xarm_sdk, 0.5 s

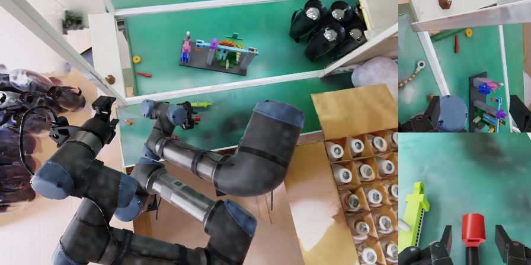R 343 -115 48, -8 -68 -72, -99 11 0, 51. L 349 184 376, 68 -21 -71, 67 -21 71, 78. Camera 140 -14 994, 13 -11 -99, -18 -98 8
right.set_servo_cartesian([343.2, -114.9, 47.8, 179.7, -43.6, -96.4])
right.set_gripper_position(495)
left.set_servo_cartesian([348.6, 183.5, 376.2, 134.8, 0.0, 72.7])
left.set_gripper_position(756)

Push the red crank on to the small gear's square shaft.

right.set_servo_cartesian([343.6, -116.6, 45.8, 180.0, -43.9, -96.6])
right.set_gripper_position(92)
left.set_servo_cartesian([348.6, 183.5, 376.1, 134.9, 0.0, 72.7])
left.set_gripper_position(751)
